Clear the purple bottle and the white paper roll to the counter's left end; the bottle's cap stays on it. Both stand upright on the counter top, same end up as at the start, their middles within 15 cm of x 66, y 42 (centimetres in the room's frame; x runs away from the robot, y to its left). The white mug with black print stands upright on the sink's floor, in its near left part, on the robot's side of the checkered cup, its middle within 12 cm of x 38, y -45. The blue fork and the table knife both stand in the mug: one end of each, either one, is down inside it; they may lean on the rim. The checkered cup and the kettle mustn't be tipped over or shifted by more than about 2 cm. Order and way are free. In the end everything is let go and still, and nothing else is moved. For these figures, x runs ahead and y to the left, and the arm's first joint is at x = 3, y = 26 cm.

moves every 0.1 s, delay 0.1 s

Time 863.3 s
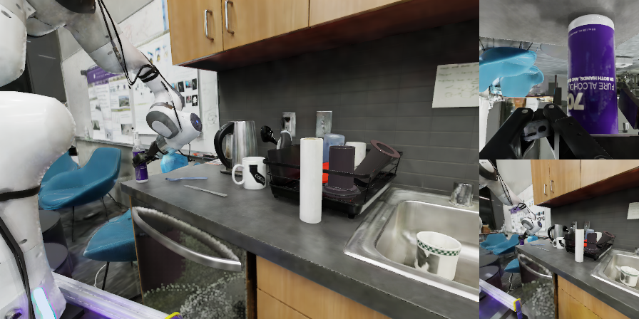C512 R394550485422549539455500411065e399439382

R500502499
R500502499
R500502499
R500502499
R500502499
R500502499
R500502499
R508497495499500499519
R516492491499500500519
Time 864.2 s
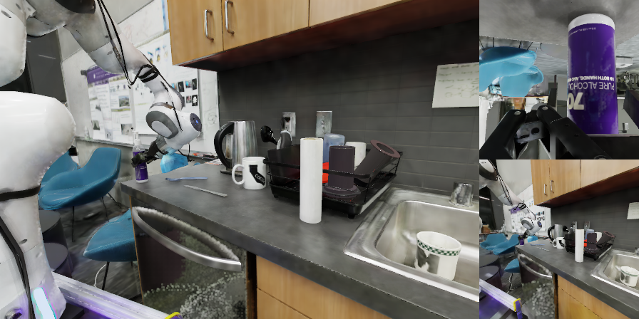C512 R394550485422549539455500411071e399439382

R527484484499500500516
R534478478499499500508
R538472473498504500500
R539469469497509499500
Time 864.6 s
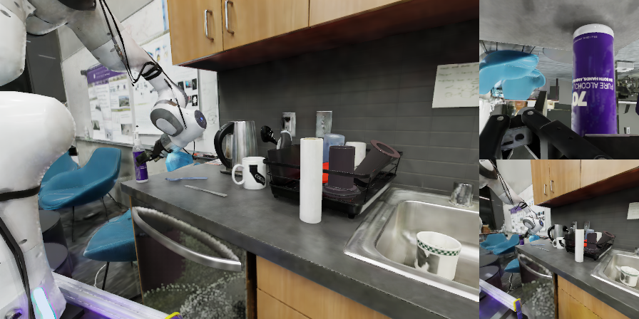C512 R401548483424551540454502411089e401437380

R537469466496514499500
R535471464495516498500
R532472462495517498500
R530474461494518498500
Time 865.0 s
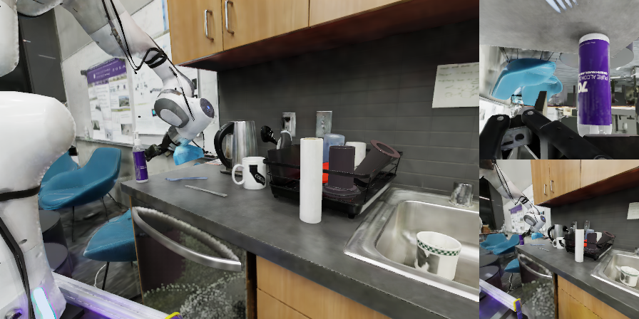C512 R415543477432555548443503418089e405432371

R529475460494518499500
R529475460494518500500
R529475461495517500500
R530475462495517500500
